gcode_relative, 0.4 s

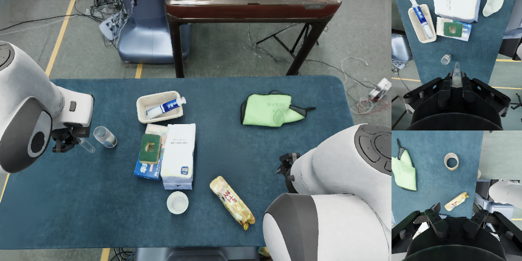R 323 -250 310, -1 0 -100, -100 -2 1, 85. L 477 286 334, 6 16 -99, -100 1 -6, 20. Camera 257 -36 876, 38 0 -92, -2 -100 -1

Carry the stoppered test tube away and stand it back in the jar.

T2 G91 G1 X53.3 Y2.6 Z-16.6 A0.0 B0.0 C0.0 S0.1
